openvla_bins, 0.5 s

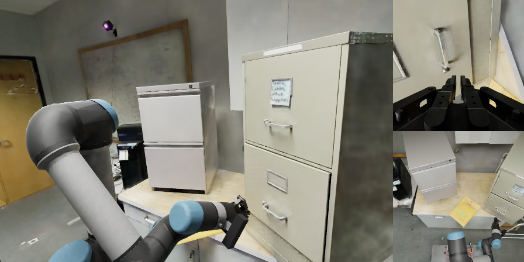R 162 280 707, 68 25 69, -44 89 10, 9. Camera 690, -8 -97 -23

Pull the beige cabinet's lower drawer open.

152 127 127 120 115 130 94
